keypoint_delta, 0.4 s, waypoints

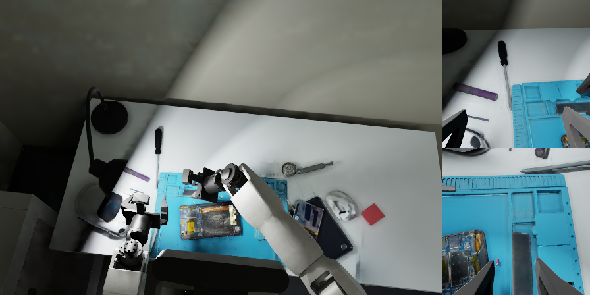R -69 1270 437, -62 78 6, 10 0 100, 38. L -200 1191 389, 12 40 91, 99 1 -13, 89. Camera 1326, 1 91 42, 100 -2 0

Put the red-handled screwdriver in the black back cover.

R636492461503497478490497488
